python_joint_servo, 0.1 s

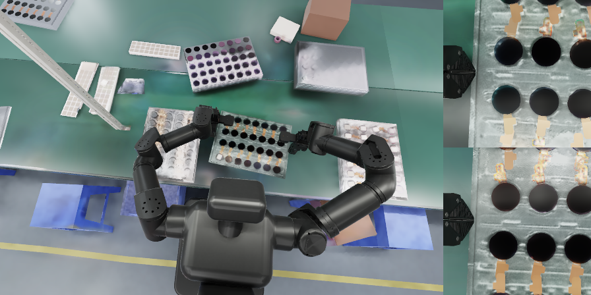R joints 63 -126 -28 -106 -47 30 34, 416 -339 14, 0 3 -100, 99 -10 -1, 0. L joints -62 29 -77 -89 -19 53 -81, 479 104 14, 1 -3 -100, -99 10 -1, 0. Camera 24 34 1177, 31 1 -95, 8 -100 1
right.servo_j([1.094, -2.204, -0.487, -1.846, -0.827, 0.526, 0.594])
right.gripper.move(0.000)
left.servo_j([-1.080, 0.510, -1.346, -1.550, -0.330, 0.918, -1.410])
left.gripper.move(0.000)

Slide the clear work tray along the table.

right.servo_j([1.099, -2.214, -0.496, -1.847, -0.838, 0.534, 0.589])
left.servo_j([-1.080, 0.501, -1.351, -1.549, -0.331, 0.926, -1.414])
